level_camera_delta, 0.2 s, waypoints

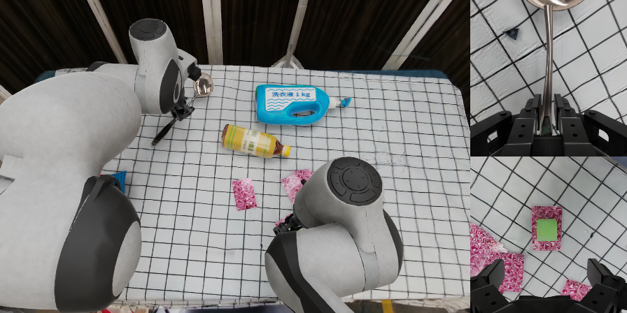R 154 699 107, 0 100 0, -86 0 -52, 85. L -160 780 423, 0 100 -1, 83 -1 -55, 14. Camera 841, 1 94 35, 100 -1 0

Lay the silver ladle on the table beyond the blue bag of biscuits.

R500500500500500500501 L450486476501503501486
